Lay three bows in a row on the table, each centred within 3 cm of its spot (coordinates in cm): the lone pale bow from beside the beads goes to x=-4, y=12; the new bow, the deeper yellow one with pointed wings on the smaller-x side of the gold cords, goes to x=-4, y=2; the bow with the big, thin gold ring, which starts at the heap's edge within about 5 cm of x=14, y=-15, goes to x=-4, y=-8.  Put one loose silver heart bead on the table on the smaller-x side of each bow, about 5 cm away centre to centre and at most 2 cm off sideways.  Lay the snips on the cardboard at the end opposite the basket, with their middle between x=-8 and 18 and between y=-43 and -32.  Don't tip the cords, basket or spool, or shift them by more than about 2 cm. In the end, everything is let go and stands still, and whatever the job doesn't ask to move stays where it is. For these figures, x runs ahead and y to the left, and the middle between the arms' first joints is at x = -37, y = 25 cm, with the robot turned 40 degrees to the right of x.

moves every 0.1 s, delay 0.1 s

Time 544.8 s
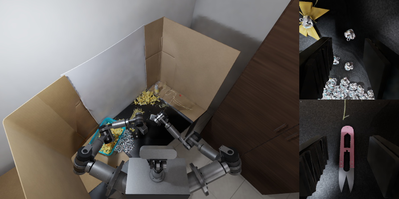C557 R527826409517586548594500467044e570780333 L482827378500600500564500423033e417770358

hold
R498511499501501500490
R496522498502502499490
R498521497
R499516498
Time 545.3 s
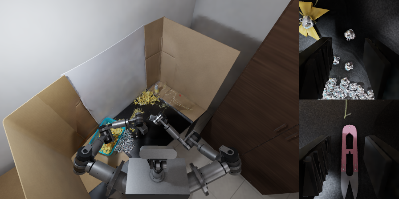C557 R526831410518584550594500465035e569780332 L482827378500600500564500423033e417770358

R500512499
R501510500
R500505500500500500465
R500501499500500500465
R500500500500500500485
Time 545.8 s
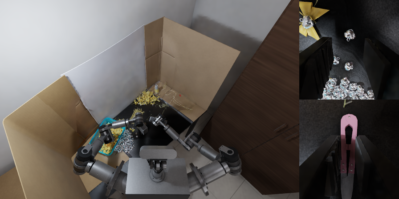C557 R526836410519584550594500465015e570780331 L482827378500600500564500423033e417770358

R500501500500500500485
R500500500500500500485
R500486500
R500472500
R505475505e503496509
R510479510e504497508
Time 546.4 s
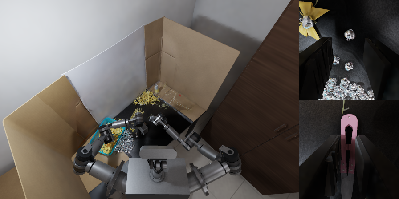C557 R527829409519585549594500465015e570780332 L482827378500600500564500423033e417770358

R508489507
R501498502
hold
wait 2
R510500508500497500490
R519499517500494500490
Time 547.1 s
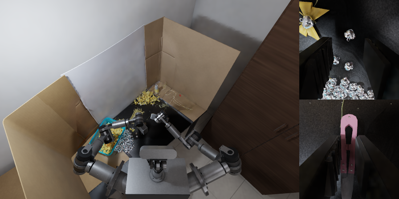C557 R529825412518585550594500466015e572780334 L482827378500600500564500423033e417770358

R530497528500491500490
R539498535500488500490
R545498539500487500490
R545499538500487500490
R545499538500488500490
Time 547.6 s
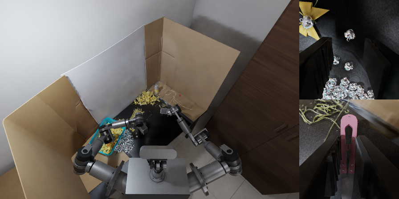C557 R547823429506584553599500488015e588783341 L482827378500600500564500423033e417770358

R545498538500487500490
R544497538500487500490
R544498538500488500490e526490515
R540503534500489500490e520490512
R534509529499490500490
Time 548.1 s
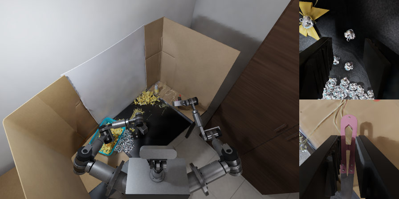C557 R570823449492584553599500514015e606781348 L482827378500600500564500423033e417770358

R519517516500495500490
R505522503
R500519499
R500513499
R500506499499500500518
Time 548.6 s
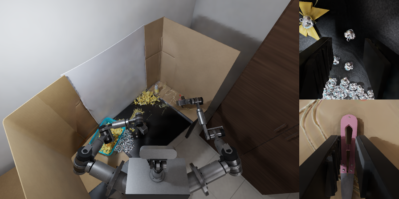C557 R578831455489584552598500521015e610780350 L482827378500600500564500423033e417770358

R500502500499500500518
R500500501500500500506
hold
hold
hold
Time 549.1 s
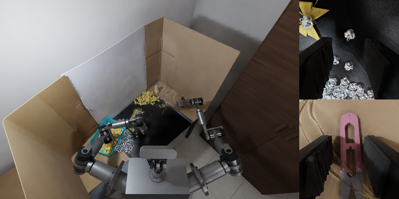C557 R578833455489585551598500520034e611780350 L482827378500600500564500423033e417770358

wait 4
R501489496
R501477492
R508472480498500500526 L502512501500500500494
R516470468496500499526 L505523502500500500494
R521476462495500499505 L503522500
R522483458494500499500 L501518499
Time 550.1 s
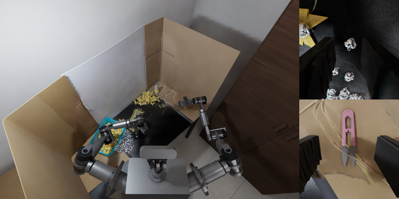C557 R581819444489587548598500522060e614781348 L484832379501600500565500424028e418771357

R518489468495501498500e508507491 L500514500
R512492479497501499500e503504494 L499510500
R505496490 L499505500500500501472
R502500499 L500501499500500500472
L501500500500501500484
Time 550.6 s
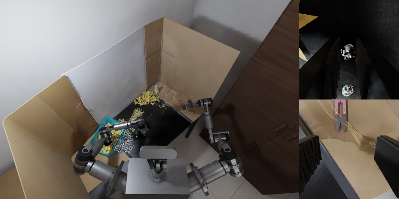C557 R588815431491590542598500521060e619784344 L484837379500600500564500424016e418773355

L500500500500500500484
L500500500500500500484
L500486500
L500472500
L508473503e511494504
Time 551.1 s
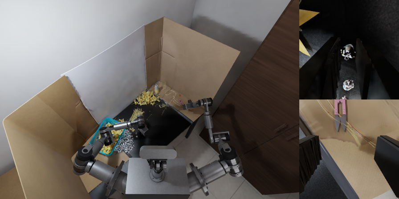C557 R588815431491590542598500521060e619784344 L484832379500600500564500423016e419772356

L514478505e518493503
L510489502
L503497501
hold
hold
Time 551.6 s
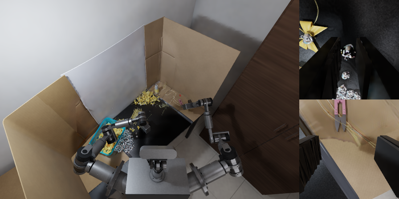C557 R588815431491590542598500521060e619784344 L488826380500600501564500423016e425768357

L514500504501500499490
L528500509502500497490
L544500513504500496490
L555500516505500495490
L559498517505501494490
L559498518505500495490
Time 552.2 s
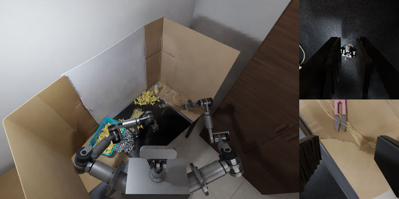C557 R588815431491590542598500521060e619784344 L508827386508600505564499423016e438764356

L554503516504500496490
L549508514504500496490
L526518507502500498490
L507525500
L500521499
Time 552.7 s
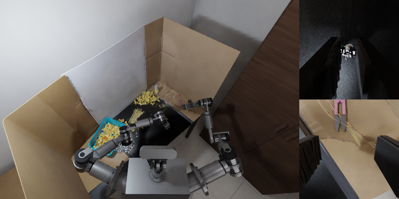C557 R588815431491590542598500521060e619784344 L532832393515598512564500423016e458756350

L499513499e499501500
L500506500500500500514e498499502
L499501501501500500511
hold
hold
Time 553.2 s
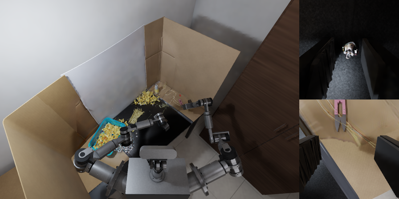C557 R588815431491590542598500521060e619784344 L531837393515598512564500423027e458756349

hold
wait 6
L500488500
L500476500
L486471498499496500507
L472469494498493501507
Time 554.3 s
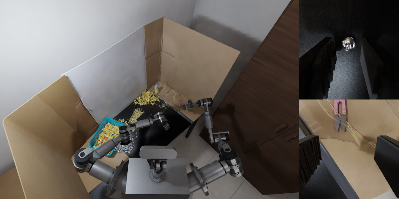C557 R588815431491590542598500521060e619784344 L529829392514598512566500425032e453757352

L459484492497490502500
L449498489496488502500e454515515
L446503487496487503500e453517510
L444503487496487503500
L445503487496487503500
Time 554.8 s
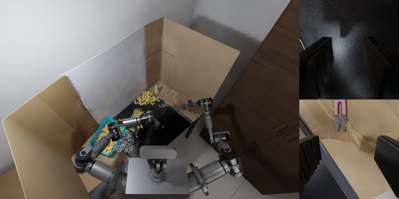C557 R588815431491590542598500521060e619784344 L505825387507599508580499440033e433762359

L445503487496486503500
L447502487496487502500
L449503488496488502500e464520488
L461502491497491502500e475517488
L474502492497493501500
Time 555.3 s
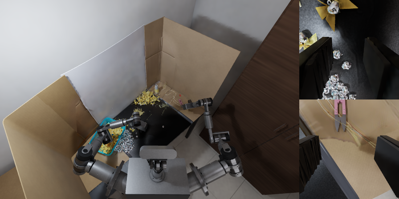C557 R588815431491590542598500521060e619784344 L476826380501600502592500461033e413771357

L487501497499496500500
L498500500
hold
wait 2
L501511498500500500494
L501523496500500500494
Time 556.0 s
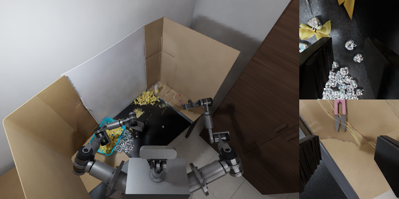C557 R588815431491590542598500521060e619784344 L472827379501600500594500466031e408774355

L500522496
L499518498
L499513499
L499510499
L500505499500500500472
